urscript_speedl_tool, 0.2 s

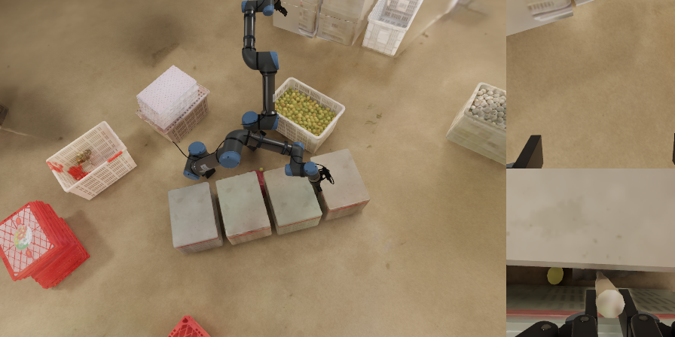R 299 1884 793, 26 97 0, 30 -8 -95, 17. L 109 1555 2099, 36 87 34, 66 1 -75, 87. Camera 2165, -6 89 45, 100 7 0

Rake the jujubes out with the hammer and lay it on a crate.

speedl(in_tool([-0.015, -0.009, 0.057, 0.02, 0.00, -0.02]), a=5) # right
rq_move(254) # right
speedl(in_tool([0.000, 0.000, 0.000, 0.00, 0.00, 0.00]), a=5) # left
rq_move(0) # left
